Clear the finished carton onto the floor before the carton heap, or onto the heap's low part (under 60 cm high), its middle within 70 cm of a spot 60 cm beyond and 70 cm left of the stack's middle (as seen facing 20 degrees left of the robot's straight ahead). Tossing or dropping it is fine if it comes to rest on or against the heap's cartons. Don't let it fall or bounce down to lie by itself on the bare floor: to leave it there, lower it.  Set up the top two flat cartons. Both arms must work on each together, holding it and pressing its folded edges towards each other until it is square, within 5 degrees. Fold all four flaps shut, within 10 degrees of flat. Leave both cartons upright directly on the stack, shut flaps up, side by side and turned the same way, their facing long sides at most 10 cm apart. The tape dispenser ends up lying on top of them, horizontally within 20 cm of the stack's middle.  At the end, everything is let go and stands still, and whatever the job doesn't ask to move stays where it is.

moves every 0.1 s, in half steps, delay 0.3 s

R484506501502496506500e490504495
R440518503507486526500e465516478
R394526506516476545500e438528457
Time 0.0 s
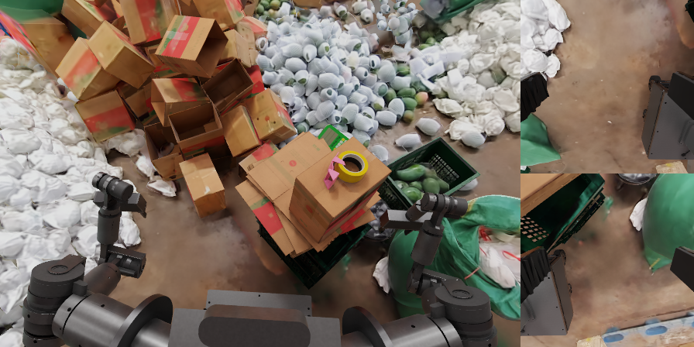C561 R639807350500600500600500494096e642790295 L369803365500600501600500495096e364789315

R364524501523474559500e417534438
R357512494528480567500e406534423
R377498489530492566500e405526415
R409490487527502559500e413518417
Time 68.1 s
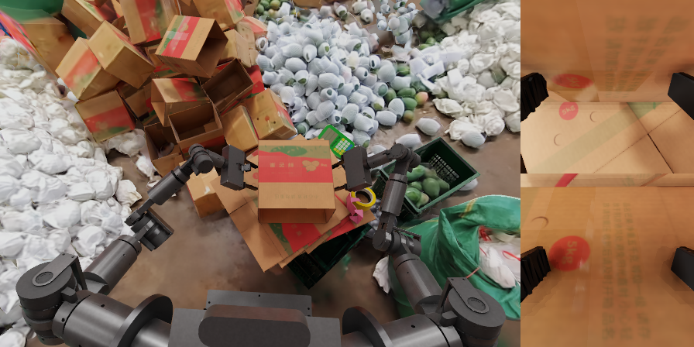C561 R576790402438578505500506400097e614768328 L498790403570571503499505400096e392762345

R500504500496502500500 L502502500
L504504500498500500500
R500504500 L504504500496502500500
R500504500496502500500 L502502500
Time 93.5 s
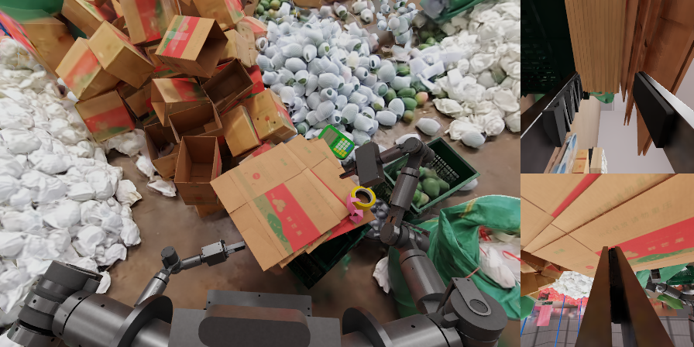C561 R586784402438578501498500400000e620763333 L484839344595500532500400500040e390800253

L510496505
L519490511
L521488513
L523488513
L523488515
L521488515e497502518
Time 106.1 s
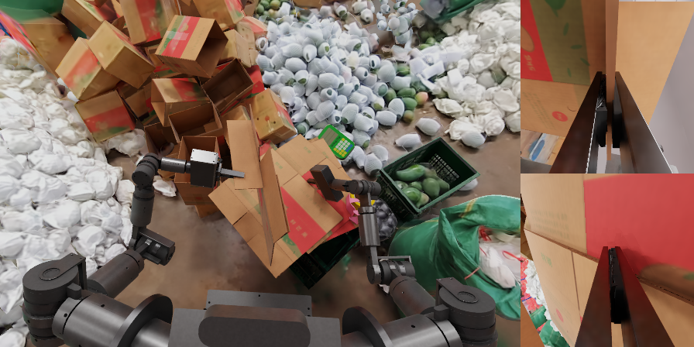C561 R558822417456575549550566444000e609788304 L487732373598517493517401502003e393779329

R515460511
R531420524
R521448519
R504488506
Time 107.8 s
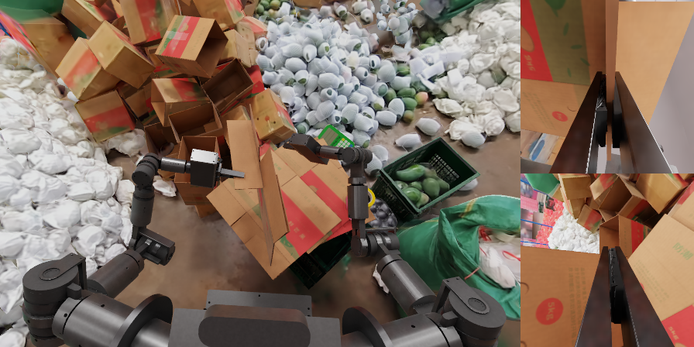C561 R520754429429549549562578512000e590763326 L487732373598517493517401502003e393779329

R443386479532478498500e471448516
R467434486518488499500e482472509
R490478495506496502500e494492502
R498496500
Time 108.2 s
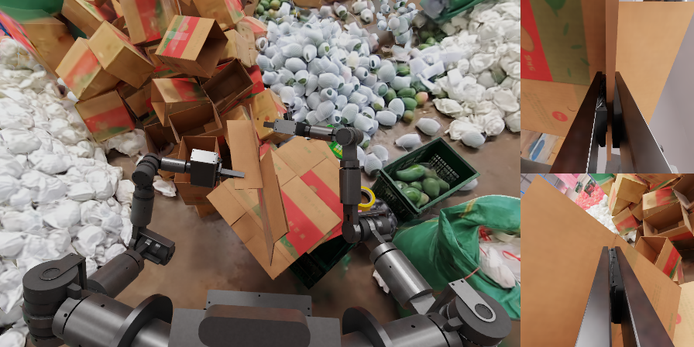C561 R502721425418536545556568548000e581749332 L487732373598517493517401502003e393779329

hold
hold
hold
R490502497
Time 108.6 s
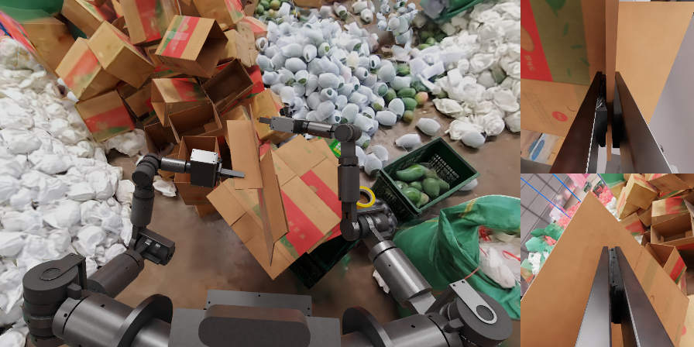C561 R501718424417534544554567551000e579747332 L487732373598517493517401502003e393779329

R478504495
R474504495
R482502497
R482504495
R476504495
R474504495
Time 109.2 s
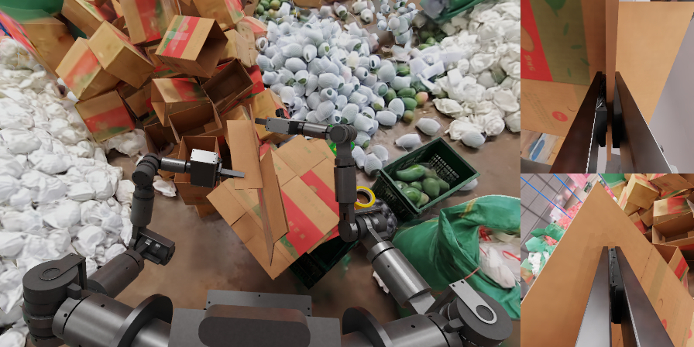C561 R496719423417534544554567551000e578747331 L487732373598517493517401502003e393779329

R482502495
R482504495
R476506495
R474506495
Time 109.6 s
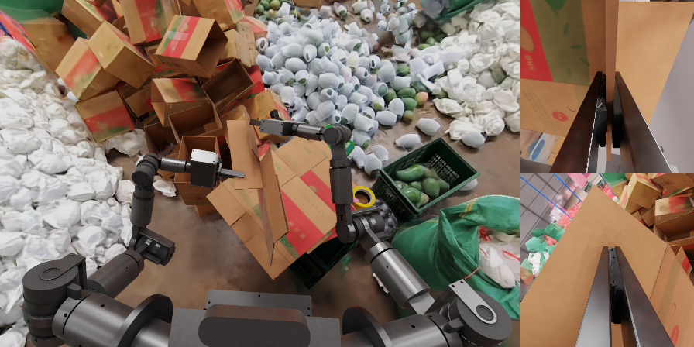C561 R492720422417534544554567551000e575746330 L487732373598517493517401502003e393779329

R484504497
R484508495
R478514495
R476514495
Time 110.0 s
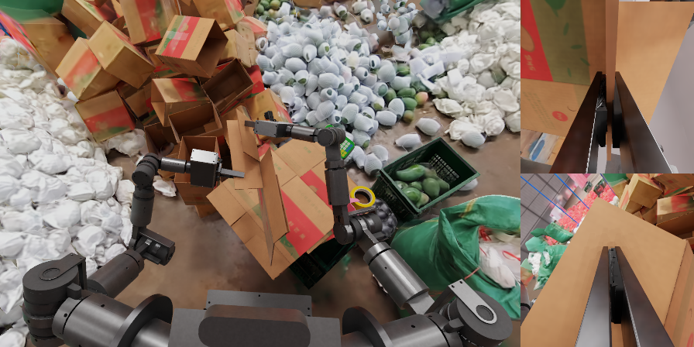C561 R487721422417534544554567552000e573746329 L487732373598517493517401502003e393779329

R486508497
R488512497
R484520497
R482520495
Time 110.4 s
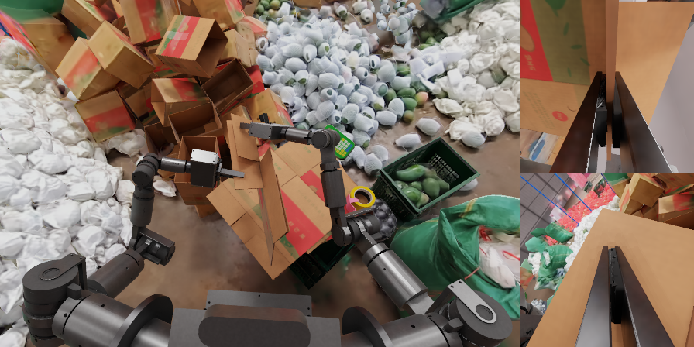C561 R483723421417534544554567551000e572747328 L487732373598517493517401502003e393779329

R488514497
R496506498
hold
R529466484
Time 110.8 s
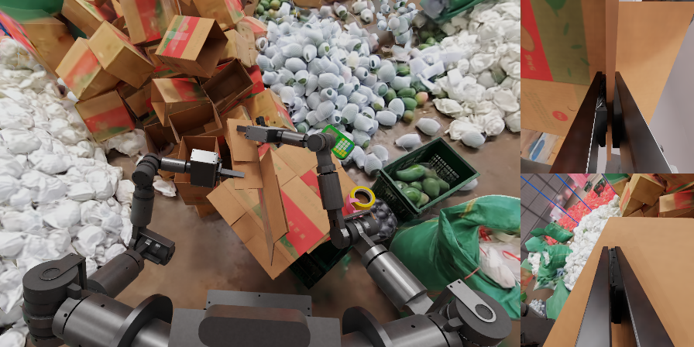C561 R480727420417534544554567551000e571748327 L487732373598517493517401502003e393779329

R558432469
R537458484
R508490500
hold
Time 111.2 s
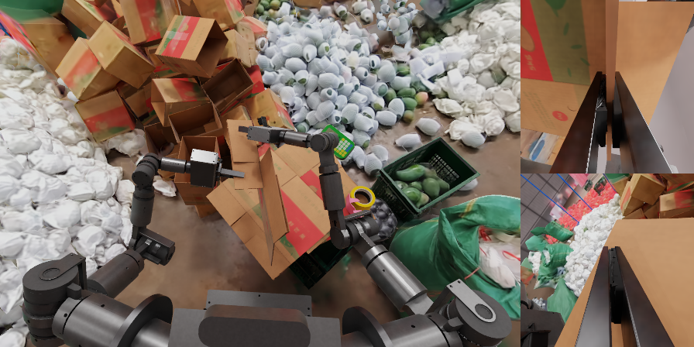C561 R486720416417534543554567551000e571748327 L487732373598517493517401502003e393779329

hold
R510502503502502500500e504506500
R537506510506506502500e518526497
R569512514512510501500e536548492
R597516513518514501500e551566485
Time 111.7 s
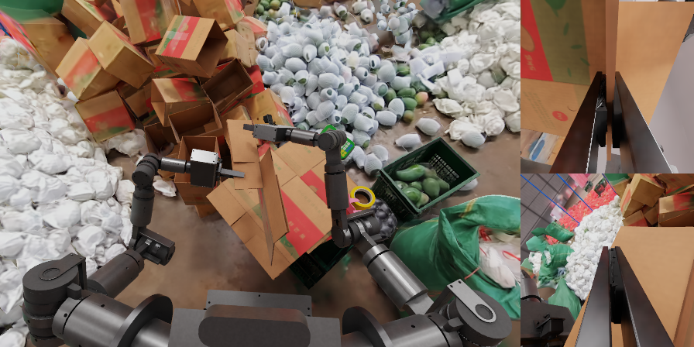C561 R488718416417533545554566552000e574750327 L487732373598517493517401502003e393779329

R614520504524514501500e565580476
R619524487528514496500e574586468
R612524468528512494500e580584460
R599522451528508492500e582578453
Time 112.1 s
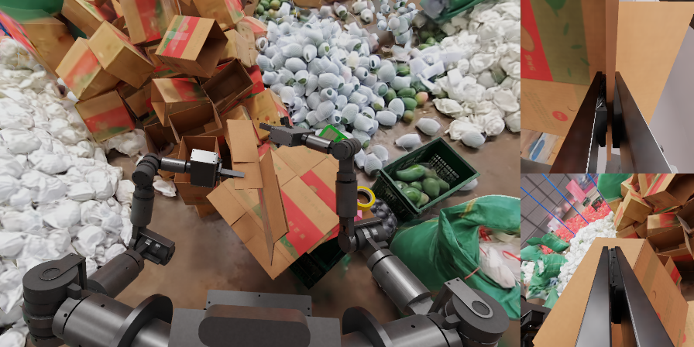C561 R511721418422523558559558556000e586764322 L487732373598517493517401502003e393779329

R581522440525506489500e577568452
R561518439521504489500e568554456
R541512448518502491500e552540463
R522510467510500495500e531522476
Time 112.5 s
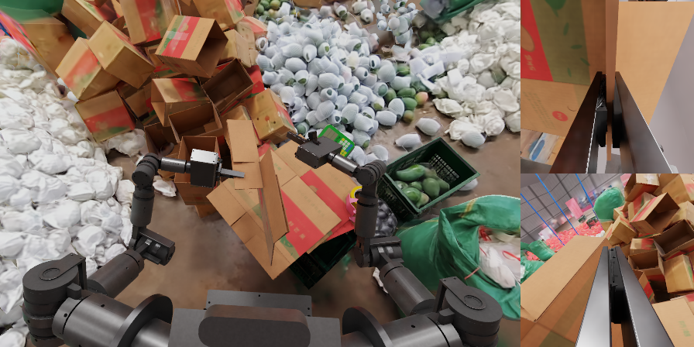C561 R531724406427515567566541563000e601779314 L487732373598517493517401502003e393779329

R507506490e512508491
hold
hold
hold
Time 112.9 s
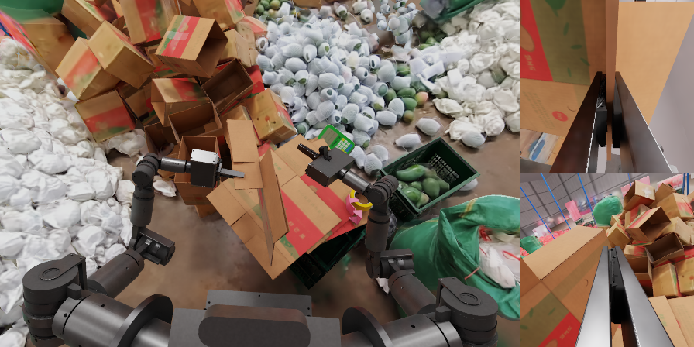C561 R536726400428513568567535565000e608784309 L487732373598517493517401502003e393779329

hold
R500504498502502498500e502504496
R498516496506504498500e505514480
R494534492508506498500e512528459
R493550482512508497500e517538441
R492558472516508495500e522544423
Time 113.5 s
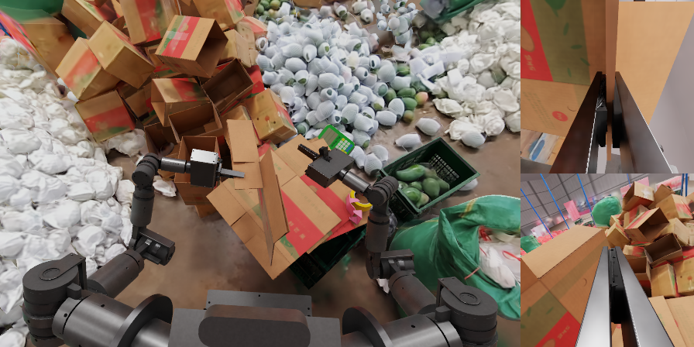C561 R535727400429511569568533565000e609787306 L487732373598517493517401502003e393779329

R490564460518508493500e525544410
R489562447522508495500e531542400
R488558433522506495500e534538392
R490552422522506493500e534530392
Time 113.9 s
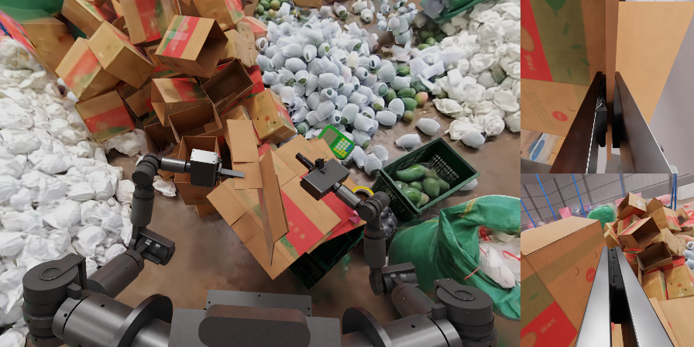C561 R534738395434504575574523564000e613794291 L487732373598517493517401502003e393779329

R491544416522506495500e536522394
R491534412518504497500e534514398
R493524416516502499500e531506410
R496516428514502499500e528502424
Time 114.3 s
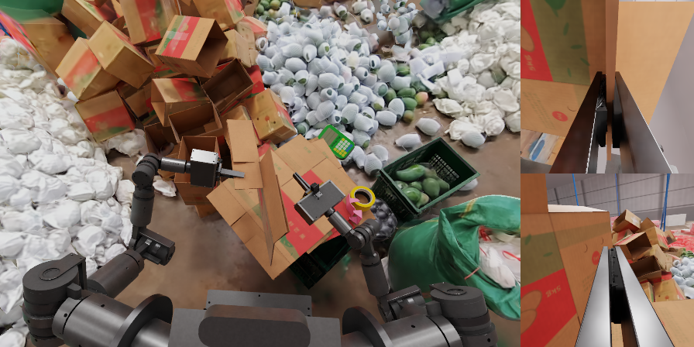C561 R532747378438491578578508562000e620801269 L487732373598517493517401502003e393779329

R497512444510500497500e519500445
R498506466e512498467
R499504488e505500488
hold
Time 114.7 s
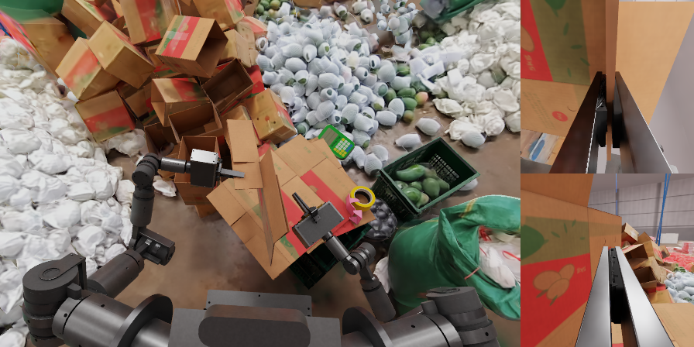C561 R531750363439483578579500562000e626802253 L487732373598517493517401502003e393779329

hold
hold
hold
L497500516500494500498e500500500
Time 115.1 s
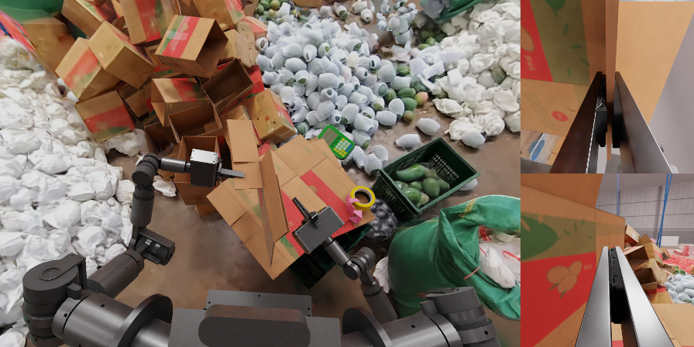C561 R531751361439483578579500562000e627802250 L487732373598517493517401502003e393779329

L489504559498478500498e496502498
L477506599496460502498e494506496
L460504620498452502498e492506494
L448500617502452500498e490508493
L447496597502460498498e492508492
L465496558502476498498e496504496
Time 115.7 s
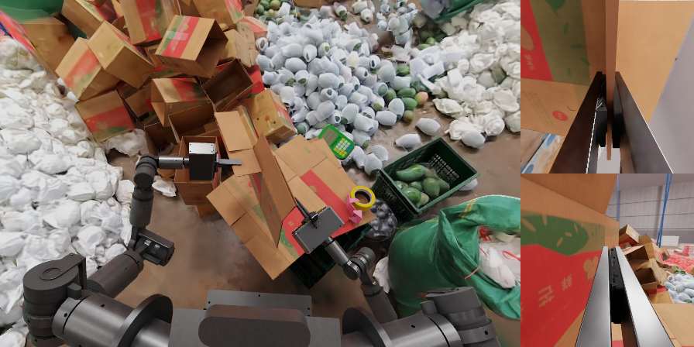C561 R531751361439483578579500562000e627802250 L482732393596518519516402508003e392780329

L487498519500490500498e498502498
hold
hold
hold
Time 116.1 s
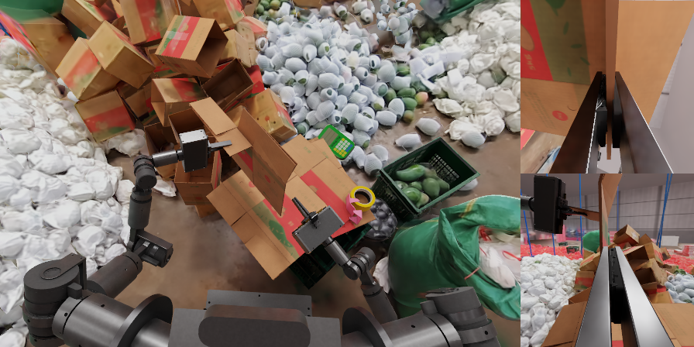C561 R531751361439483578579500562000e627802250 L474732407591516539513401510003e391781328

hold
R492500492 L504500500
R481500485 L508500502
R479500483 L508500502
R479500491 L508500500
R478500501 L510498499
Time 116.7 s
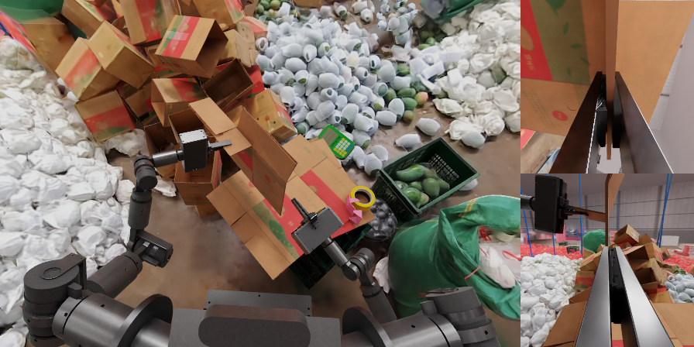C561 R529751360439483578579500562000e625802249 L475732407590517539514401510003e391781328

R483498513 L510498501
R489498523 L510500501
R491500523e481500513 L508500500
R489500523e481500511 L508498500
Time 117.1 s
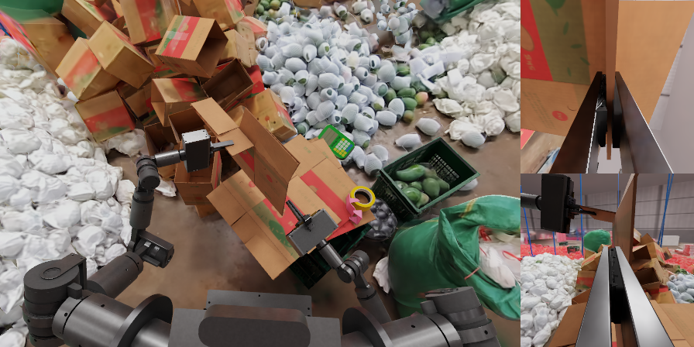C561 R525751360439483578579500562000e620802248 L477732407590517539514401510003e392780328

R489498525 L508498502
R491498525 L508500502
R491498525 L508500500
R489498525 L508500500
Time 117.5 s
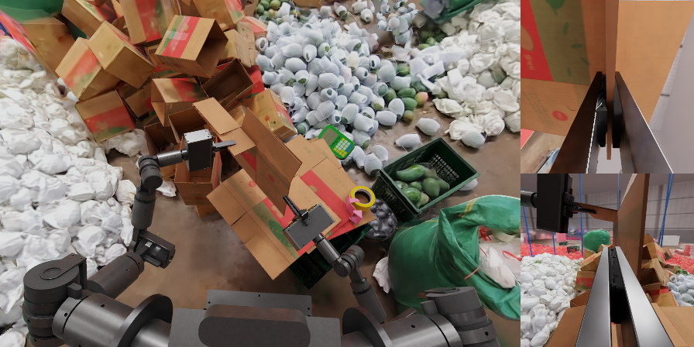C561 R523751365439483578579500562000e617802252 L478732407590517539514401510003e393780328

R489498525 L508500502
R505500520 L506498500
R519500515 L504498500
R523500515498500498500 L504500500
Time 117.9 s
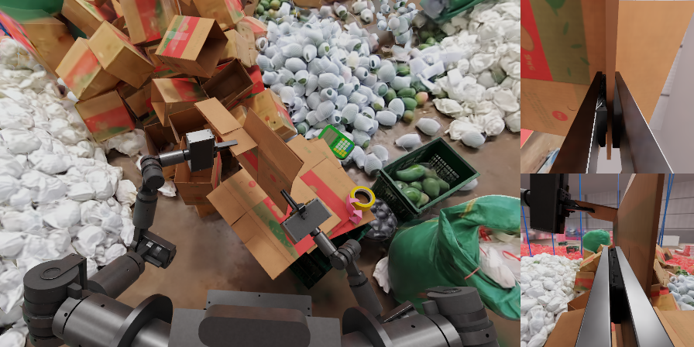C561 R521751371439484578579500562000e616802257 L480732407590517539514402511003e394780328

R523500517 L504500500
R525498517498500498500 L504498500
R525500515e508500508 L504498498
R523500515498500498500e506500506 L504500500
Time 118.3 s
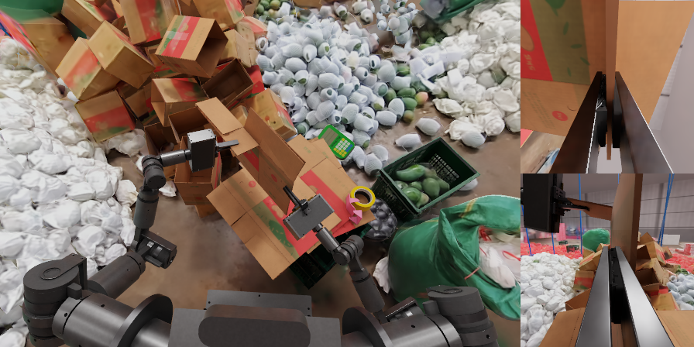C561 R525751374439485577578500562000e618802261 L481732407590517539514401510003e395780328

R521502515 L506500500
R523498515498500498500 L508500498
R525500515496500496500 L510500497
R525498517 L510500499
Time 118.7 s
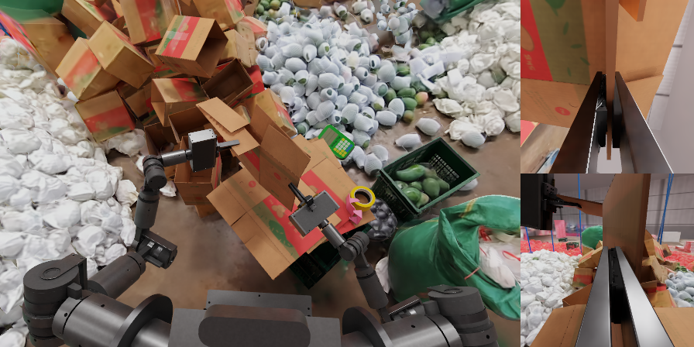C561 R530751377438487578578500562000e621802263 L482732407590517539514401510003e396780328

R523498515498500498500 L508500500
R519500511 L508500500
R521498513498500498500 L510500499
R523500515 L512498497
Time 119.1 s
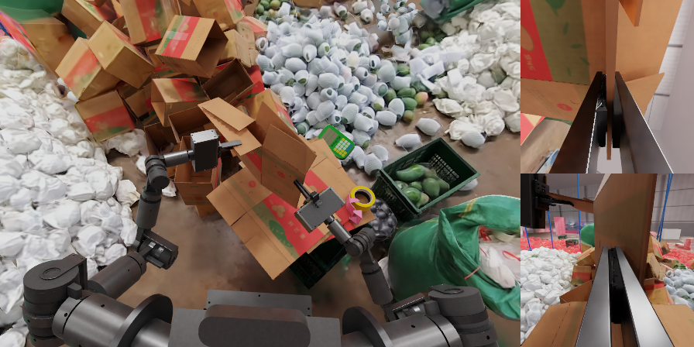C561 R535751380438491578578500563000e625802266 L484732407590517539514401510003e397779327

R525500517498500498500 L512498497
R525502517 L512500499
R523498515498500498500 L512500499
R523500515496500496500e505498510 L512498497
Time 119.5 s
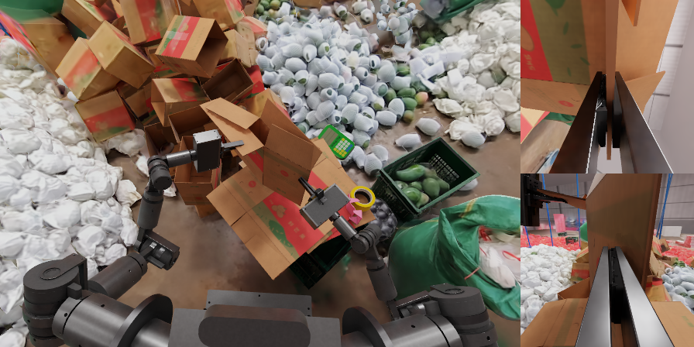C561 R539752383437493578578500563000e628801269 L486732407590517539514401510003e398779327

R523498515e507498510 L514498497
R523498515498500498500 L516500499
R525500517 L514500499
R525500517498500498500 L514500497
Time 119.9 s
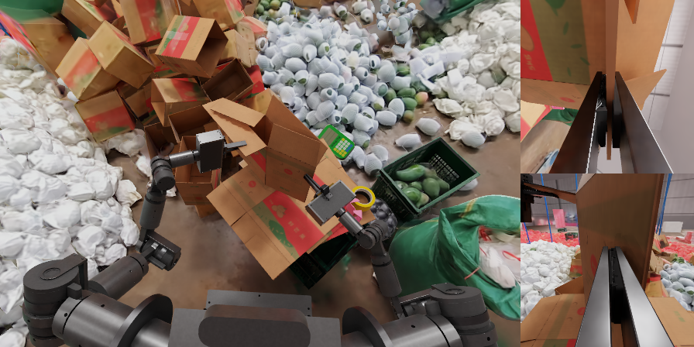C561 R544751386437495578578500563000e632800272 L489732406590517539514402510003e400779327

R523502515 L516500497
R523500517498500498500 L516500497
R515500511 L510500499
R515498509498500498500 L510500499
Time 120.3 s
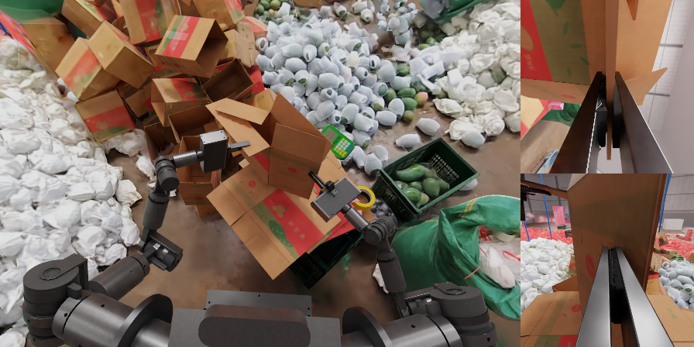C561 R549752389437498577578500563000e636799275 L492732406590517539514401510003e402779326

R521500513 L514498497
R525500517498500498500 L518500497
R525502517e509496512 L518500499
R523498517498500496500e507496512 L518500499
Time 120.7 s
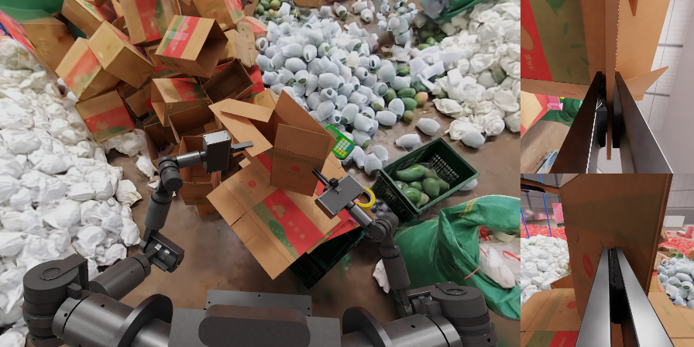C561 R553752392437500577577500563000e639798278 L494732406590517539514402510003e404778326

R523500515 L518500497
R515498509 L510500497
R515500509498500498500 L510500497
R521500515 L518500499
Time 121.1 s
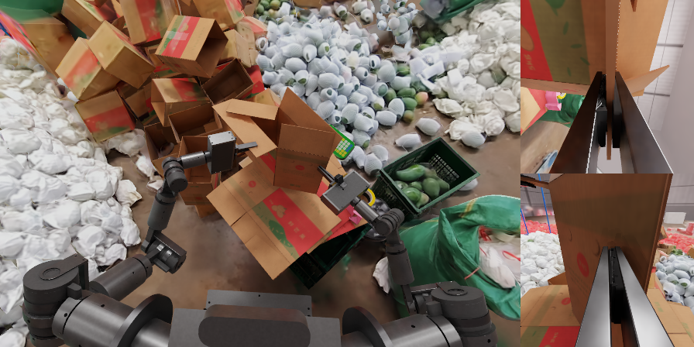C561 R558752395436503577577500564000e642797280 L498732406590517539514401510003e406778325

R523500517498500498500 L520500499
R523502517496498496500 L520500497
R525500517 L520500497
R523500515498500498500 L518500497
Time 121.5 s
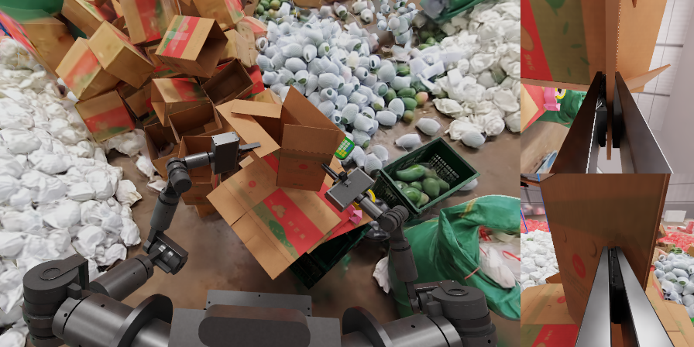C561 R562753398436505577577500564000e645795283 L502733405590517539514402510003e408777325

R523502515 L520500497
R523500517498500496500 L522500497
R523500517 L522500497500498500498
R523498517498500498500 L522500497e498498502
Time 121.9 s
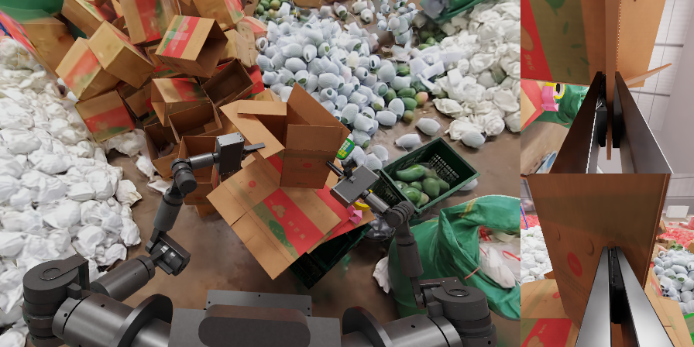C561 R567753401436508576576501565000e649793286 L506733405590517539514402511003e410777324

R523502517 L522502497e492498506
R521500515498500498500 L516504499
R521502513 L520500497
R523500515498500498500 L524500497
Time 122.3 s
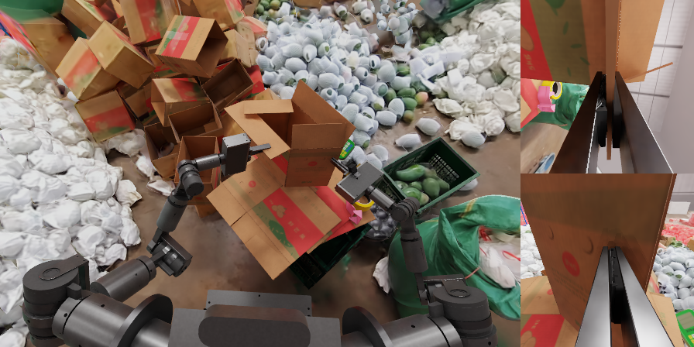C561 R572753405436511576576500565000e652791289 L511733404590517540514402511003e412776324

R523502515496500496500 L524502497
R523500517 L524502497e498496506
R523500517498500496500 L524500497e494496508
R517502511 L514502499
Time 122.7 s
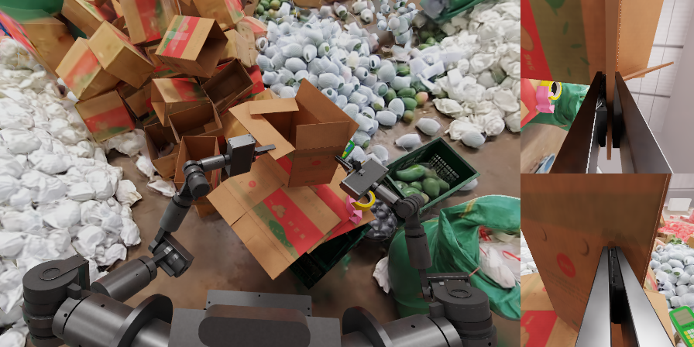C561 R577754408436515575576500565000e656789291 L516734404590517540513402511003e413775324

R517500511498500498500 L516502499
R521504515 L524502499
R523502517498500498500 L526502497
R523502515496500496500 L526502497e498494506
